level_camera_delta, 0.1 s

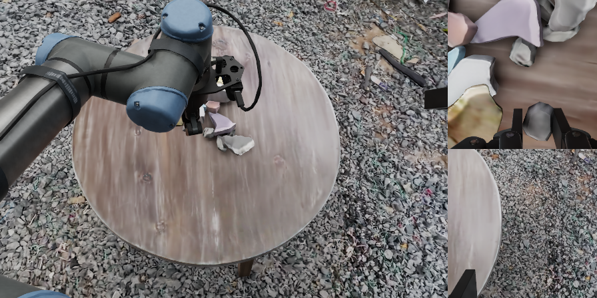R 392 554 369, -2 88 47, 100 1 3, 88. L -25 793 453, 0 100 0, 23 0 -97, 24. Camera 1409, 5 89 45, 100 -6 0

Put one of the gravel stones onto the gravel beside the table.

L447466501500500500476
